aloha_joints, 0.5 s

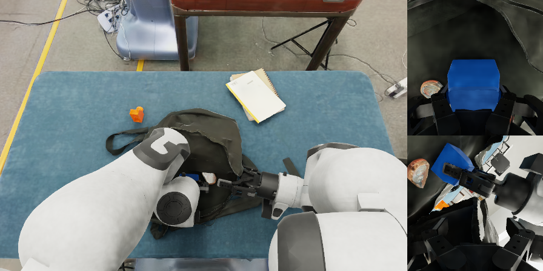R joints 33 25 -41 -152 102 81 13, 398 -68 141, 25 97 -8, -65 23 72, 85. L joints -58 19 37 -145 99 183 14, 394 39 42, 36 -2 -93, 3 100 0, 60. Camera 216 -19 861, 39 1 -92, 1 -100 -1
[-1.005, 0.326, 0.643, -2.522, 1.720, 3.199, 0.236, 0.71, 0.577, 0.440, -0.707, -2.648, 1.775, 1.405, 0.220, 1.00]

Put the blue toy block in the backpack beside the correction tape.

[-1.002, 0.326, 0.639, -2.522, 1.721, 3.200, 0.236, 0.92, 0.577, 0.440, -0.707, -2.648, 1.775, 1.405, 0.220, 1.00]
